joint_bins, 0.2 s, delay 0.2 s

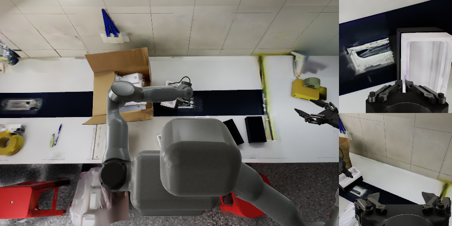R joints 24 -38 -36 91 56 -32 -79, 294 -575 511, 72 38 -58, 47 -88 1, 89. L joints 158 84 -95 -78 38 -18 63, 549 -37 96, 38 8 -92, 20 96 17, 8. Camera -14 20 1291, 33 0 -94, -1 -100 0

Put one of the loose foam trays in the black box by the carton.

128 128 128 128 128 128 128 255 129 130 126 135 122 121 127 0
